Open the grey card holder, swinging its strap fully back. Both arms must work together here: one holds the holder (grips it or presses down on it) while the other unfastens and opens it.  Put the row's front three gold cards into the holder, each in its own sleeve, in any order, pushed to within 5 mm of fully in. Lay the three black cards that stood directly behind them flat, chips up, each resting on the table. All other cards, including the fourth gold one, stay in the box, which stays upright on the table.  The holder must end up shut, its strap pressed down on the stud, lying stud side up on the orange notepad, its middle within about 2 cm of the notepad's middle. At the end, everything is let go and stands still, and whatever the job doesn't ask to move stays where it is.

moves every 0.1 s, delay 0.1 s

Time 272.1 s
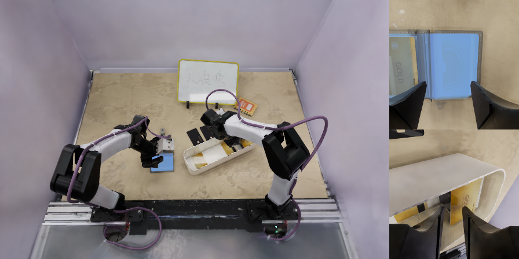C560 R553725367544579543573440534025 L464734345555583498506493400063

R513505500500501493500
R513505500500501494500
R512506499499501494500
R510506498499501495500
R506505498498501496500
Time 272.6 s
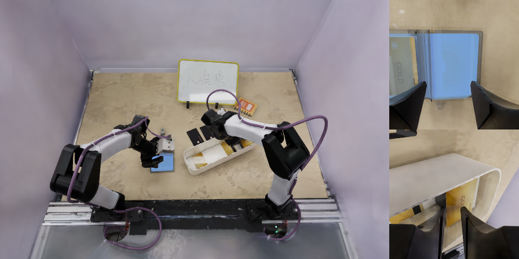C560 R555725368547577544571437533022 L464734345555583498506493400063

R503503498
hold
hold
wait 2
R499500499500500501495 L501498499499499499500
R499500499500500501495 L502496498498499498500
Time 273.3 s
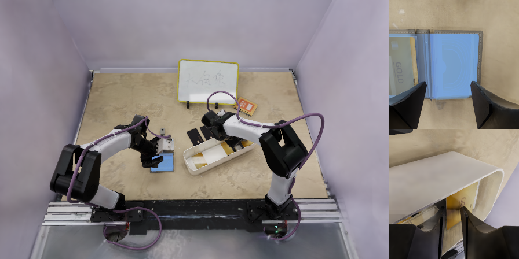C560 R556726367550576543569436533021 L464734345555583498506493400063

R498500499500500501492 L502496498
R498500499500500501494 L502496498
R497499498500500501492 L503499498
R496499498499500502493 L503502499
R495497498499500502493 L503502499
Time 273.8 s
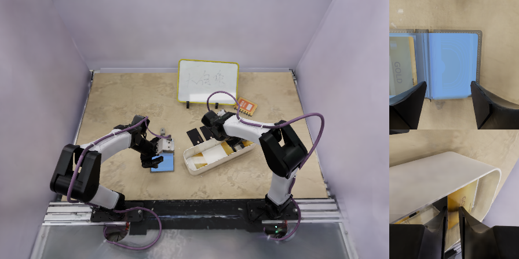C560 R557725368551574543568434533016 L464734345555583497506493400063

R494496497499500503494 L503502499
R494493498498500504493 L503502499
R494490498498500506494 L503502498
R496486499498500507490 L503502498
R496485499498500508495 L502502498
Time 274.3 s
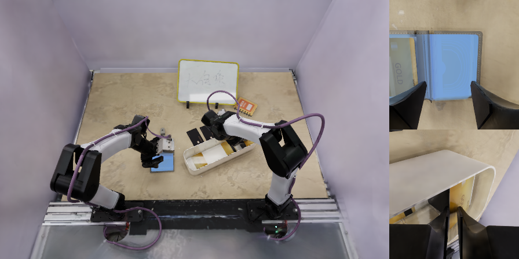C560 R557723368552573543567433533010 L464734345556583497506493400063

R499484500497500510491 L501501498
R499486501496500511493
R501487501495499511495
R501489501494499512500
R496487499494498511500
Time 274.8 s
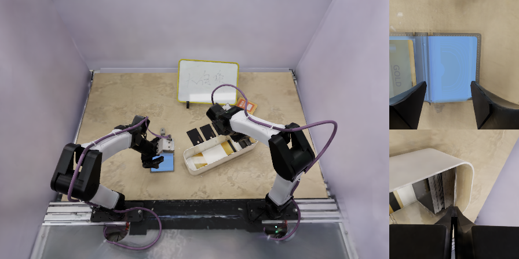C560 R561718369550576542570436532001 L465734345557582496506492401063

R494480498496498508500
R491473497497497507500
R491469496498497505500
R492469496499497505500
R492472497500498505500
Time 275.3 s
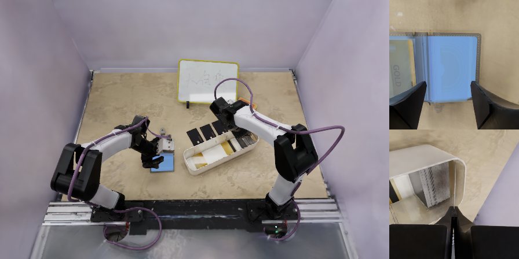C560 R561712370547579539573440533001 L465734345557582496506492401063

R493477497499498505500
R493479497500498505500
R492481498500498505500
R492481498500498505500
R492480499501498505500
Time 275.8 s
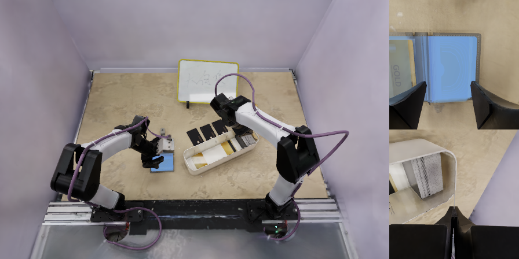C560 R561707369548579538572440534001 L465734345557582496506492401063

R491482499501498505500
R492486498501498505500
R492489498501498505500
R491490499502498506500
R491490500502498506500
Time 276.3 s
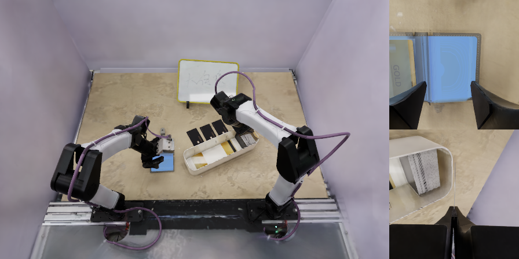C560 R561705369548579537572440535001 L465734345557582496506492401063

R491490500502498506500
R491491500502498505500
R493494500501498504500
R495498500
R498502500
